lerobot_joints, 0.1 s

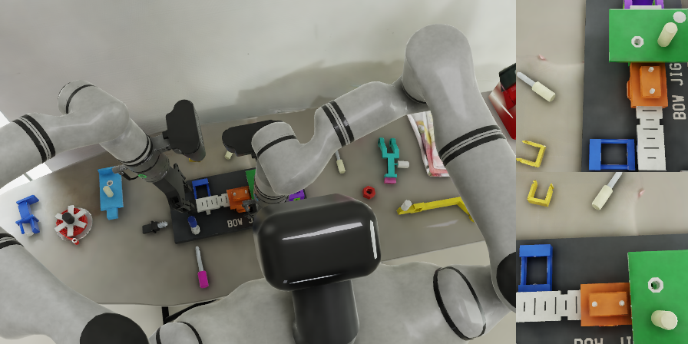R joints 99 90 -151 -95 -95 -74 281, 274 3 63, 18 1 -98, 3 -100 -1, 29. L joints -65 -57 144 93 73 65 -139, 325 150 91, 1 -25 -97, -100 -2 0, 32. Camera -61 85 870, 47 -9 -88, -20 -98 0
{"right_j1.pos": 98.9, "right_j2.pos": 90.5, "right_j3.pos": -151.2, "right_j4.pos": -95.4, "right_j5.pos": -95.4, "right_j6.pos": -73.8, "right_j7.pos": 281.4, "right_grip.pos": 47, "left_j1.pos": -65.3, "left_j2.pos": -57.2, "left_j3.pos": 143.6, "left_j4.pos": 93.4, "left_j5.pos": 73.4, "left_j6.pos": 64.8, "left_j7.pos": -139.2, "left_grip.pos": 52}

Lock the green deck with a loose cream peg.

{"right_j1.pos": 100.1, "right_j2.pos": 89.2, "right_j3.pos": -149.8, "right_j4.pos": -96.1, "right_j5.pos": -93.4, "right_j6.pos": -75.3, "right_j7.pos": 281.4, "right_grip.pos": 46, "left_j1.pos": -65.3, "left_j2.pos": -57.2, "left_j3.pos": 143.6, "left_j4.pos": 93.4, "left_j5.pos": 73.4, "left_j6.pos": 64.8, "left_j7.pos": -139.2, "left_grip.pos": 51}
